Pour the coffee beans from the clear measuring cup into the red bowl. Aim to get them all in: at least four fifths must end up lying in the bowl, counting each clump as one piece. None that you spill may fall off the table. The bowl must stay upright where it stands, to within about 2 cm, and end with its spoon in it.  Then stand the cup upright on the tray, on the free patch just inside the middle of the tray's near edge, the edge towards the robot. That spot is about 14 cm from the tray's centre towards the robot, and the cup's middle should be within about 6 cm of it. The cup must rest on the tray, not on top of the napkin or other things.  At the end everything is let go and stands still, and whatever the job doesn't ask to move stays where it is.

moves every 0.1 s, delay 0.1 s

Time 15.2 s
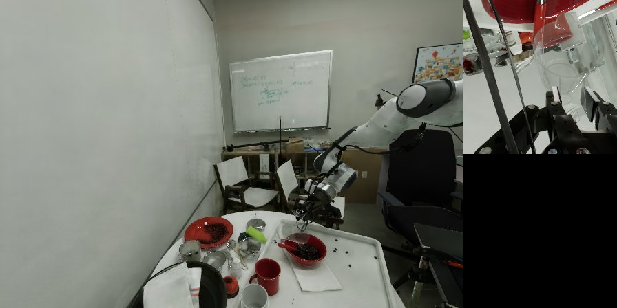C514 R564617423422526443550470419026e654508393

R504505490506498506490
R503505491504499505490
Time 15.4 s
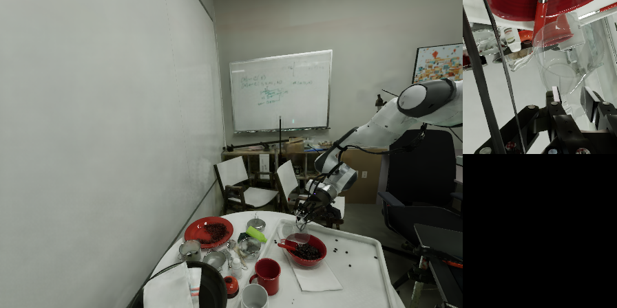C514 R564617422422525443551473418026e654508393

R502506491503499503490
R502506492503499503490
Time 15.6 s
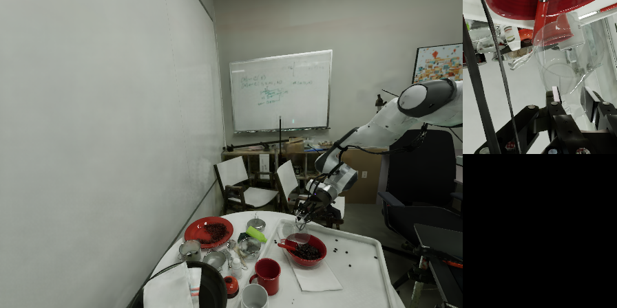C514 R564617422422525443552474418026e654508393

R502506492502499502490
R502506493
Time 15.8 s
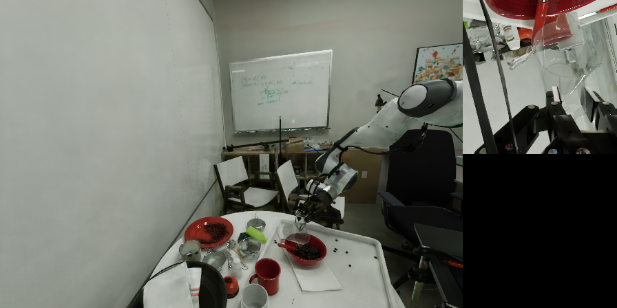C514 R564617421422524443552476418026e655508393

R502504496
R502503499
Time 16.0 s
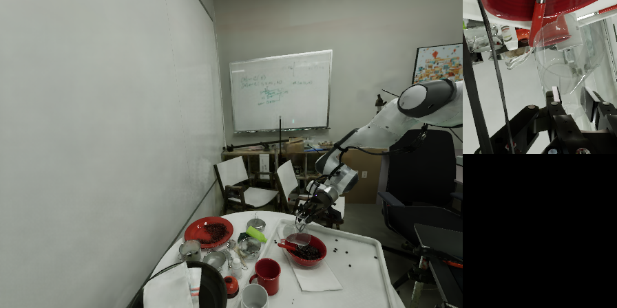C514 R564618420422524442553476419026e655508393

R501502501
R501501502
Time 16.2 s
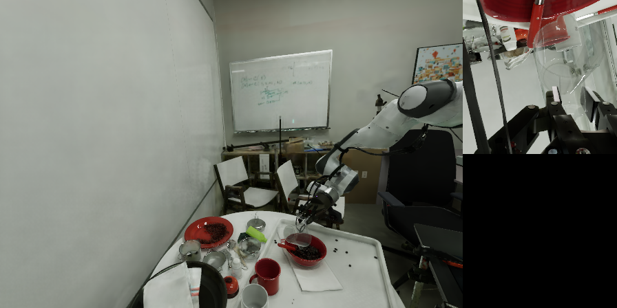C514 R565618420422523442553477419026e655508393

R500501502
R500501502
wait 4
R498500501
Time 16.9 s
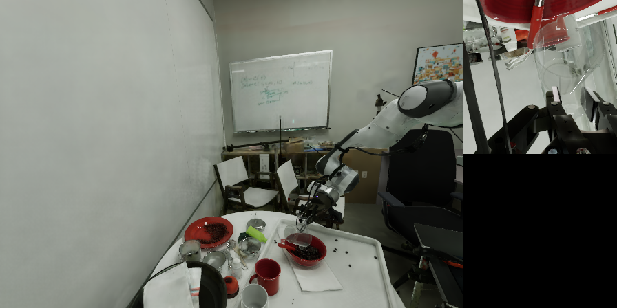C514 R565618420422524443553477418026e655508393

R498500501
R499498500498500497490
R500496499495501494490
R501493497490501488490
R503490495485502482490
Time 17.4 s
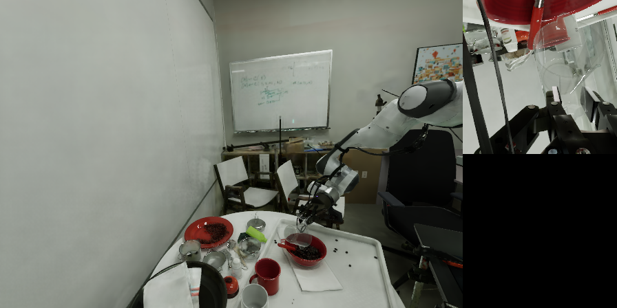C514 R565618420422525442551473419026e654508393

R506487491482502479490
R508485487481502477490
